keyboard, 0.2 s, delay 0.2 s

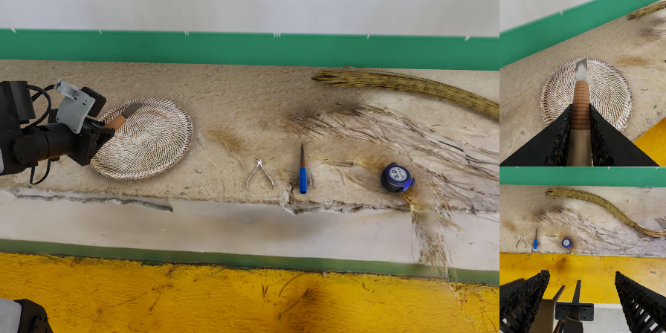R 368 302 295, 2 87 49, 100 1 -7, 94. L -304 520 467, 39 59 71, 82 12 -55, 23. Camera 622, -2 81 58, 100 3 0

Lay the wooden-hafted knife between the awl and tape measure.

L> d31 r2 s2 q2 l1 x5
